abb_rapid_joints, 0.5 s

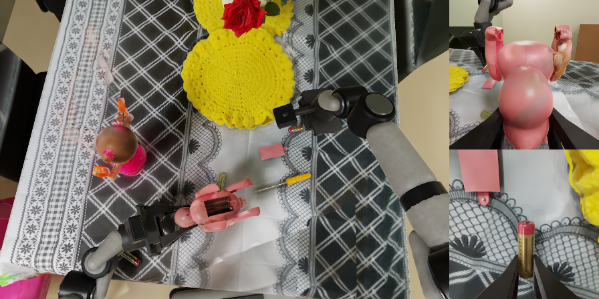R joints -44 11 -30 -42 -41 0 -74, 621 -171 26, -3 13 -99, 99 12 -1, 13. L joints -11 52 -46 -80 51 -47 -63, 433 118 89, 20 -98 6, -98 -20 -1, 36. Torso joints 616. Base. Camera 359 96 804, 28 -8 -96, -11 -99 5
T_ROB_R: MoveAbsJ [-44.4,10.7,-29.9,-42.1,-41.3,-0.2,-73.9], vmax, fine, tool0;
T_ROB_R: g_MoveTo 13.2;
T_ROB_L: MoveAbsJ [-11.2,52.4,-45.8,-80.2,51.1,-46.5,-63.0], vmax, fine, tool0;
T_ROB_L: g_MoveTo 36.1;
Set_torso [616.4];
Set_base [0.0,0.0,0.0];

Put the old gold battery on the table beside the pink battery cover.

T_ROB_R: MoveAbsJ [-43.2,8.4,-25.4,-40.0,-46.4,-2.0,-73.7], vmax, fine, tool0;
T_ROB_R: g_MoveTo 0.0;
T_ROB_L: g_MoveTo 0.0;
